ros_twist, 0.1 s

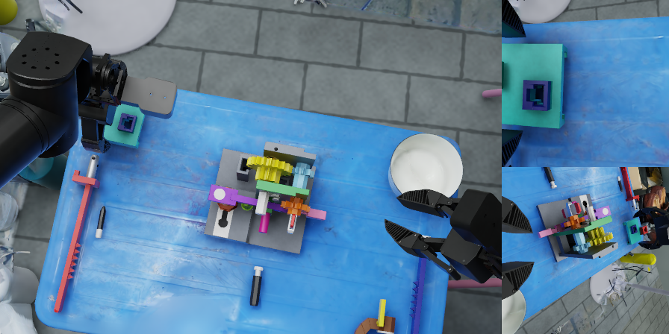R 299 -200 182, 36 61 -71, 86 -51 0, 32. L 480 232 7, 0 0 -100, -98 20 0, 94. Camera 172 0 1089, 21 0 -98, 1 -100 0

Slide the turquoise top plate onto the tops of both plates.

right_twist: {linear: {x: 0.000, y: 0.000, z: 0.000}, angular: {x: 0.00, y: 0.00, z: 0.00}}
right_gripper: {position: 0.032}
left_twist: {linear: {x: 0.001, y: 0.000, z: -0.032}, angular: {x: 0.00, y: 0.00, z: 0.00}}
left_gripper: {position: 0.094}
